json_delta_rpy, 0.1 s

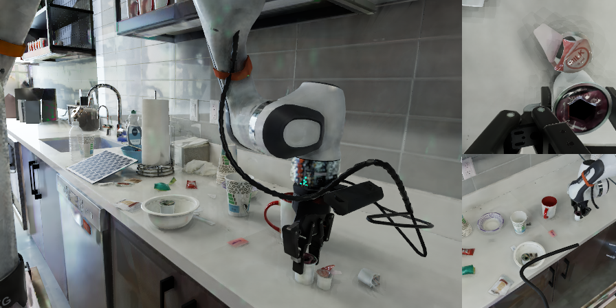R 509 -92 36, 0 0 -100, -100 -4 0, 50. Camera 29 -424 366, 63 75 -20, 77 -63 3

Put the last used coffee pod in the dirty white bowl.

{"arm": {"grip": 0.52}}
